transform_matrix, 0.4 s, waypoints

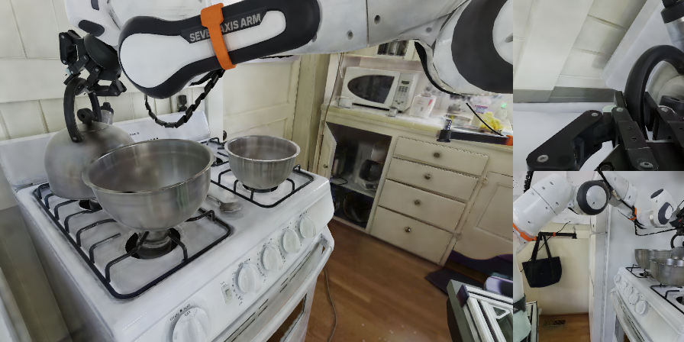R 948 2 245, 84 1 -55, -52 -31 -80, 20. Camera 400 379 330, 33 -84 -42, -92 -38 4
matrix: 0.179 -0.518 0.836 0.948 -0.952 -0.307 0.014 0.002 0.249 -0.798 -0.548 0.245; gripper: 0.020

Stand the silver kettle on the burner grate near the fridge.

matrix: 0.169 -0.513 0.842 0.954 -0.950 -0.311 0.001 0.002 0.261 -0.800 -0.540 0.243; gripper: 0.050
